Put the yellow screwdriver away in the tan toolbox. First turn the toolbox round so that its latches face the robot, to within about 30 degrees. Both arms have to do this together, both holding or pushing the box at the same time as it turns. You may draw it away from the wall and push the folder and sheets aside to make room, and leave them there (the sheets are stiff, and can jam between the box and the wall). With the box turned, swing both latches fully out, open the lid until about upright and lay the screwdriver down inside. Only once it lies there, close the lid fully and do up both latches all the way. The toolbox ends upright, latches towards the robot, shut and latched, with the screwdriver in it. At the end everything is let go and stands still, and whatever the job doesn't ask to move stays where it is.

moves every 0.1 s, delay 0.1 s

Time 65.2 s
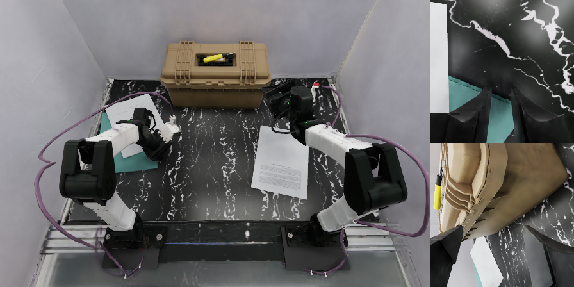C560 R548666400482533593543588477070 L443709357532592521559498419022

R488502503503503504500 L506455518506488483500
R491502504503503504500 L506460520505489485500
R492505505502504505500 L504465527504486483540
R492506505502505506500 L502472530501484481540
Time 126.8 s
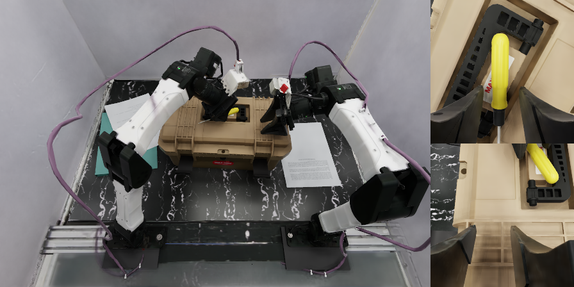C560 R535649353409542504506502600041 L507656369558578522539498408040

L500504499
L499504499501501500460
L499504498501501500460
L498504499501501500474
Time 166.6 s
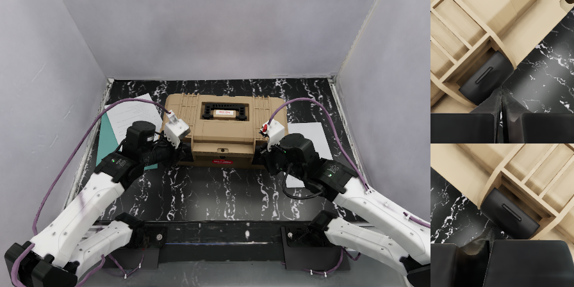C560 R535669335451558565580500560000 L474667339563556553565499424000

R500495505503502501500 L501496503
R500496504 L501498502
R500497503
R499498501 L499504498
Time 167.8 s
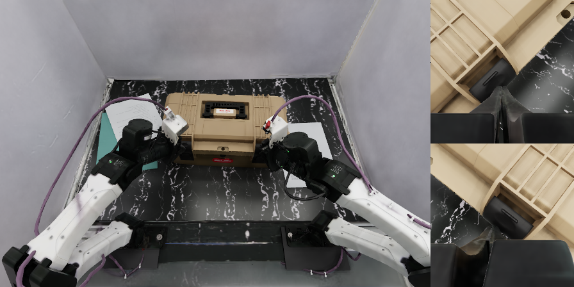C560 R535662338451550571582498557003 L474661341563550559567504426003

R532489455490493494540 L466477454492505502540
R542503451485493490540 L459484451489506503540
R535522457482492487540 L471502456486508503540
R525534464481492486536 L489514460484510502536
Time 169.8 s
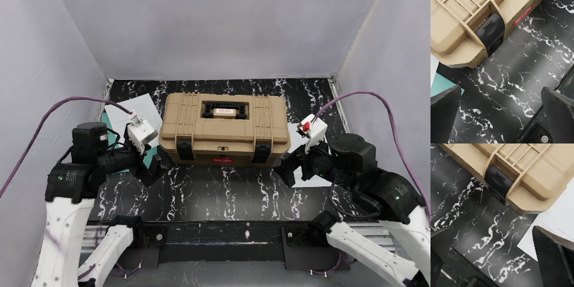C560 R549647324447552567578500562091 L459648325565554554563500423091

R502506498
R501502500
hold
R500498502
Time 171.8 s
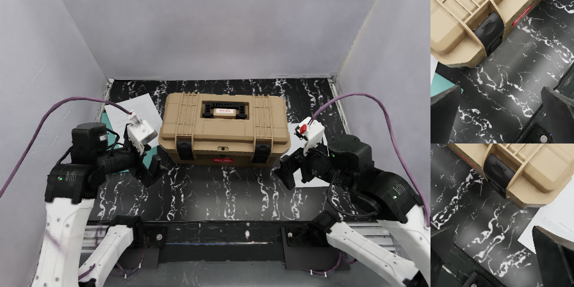C560 R550650323448555566579500562091 L459648325565553554563500423091

hold
hold
hold
hold
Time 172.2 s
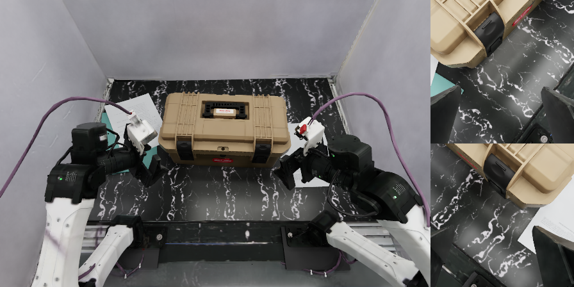C560 R550650323448555566579500562091 L459648325565553554563500423091

done
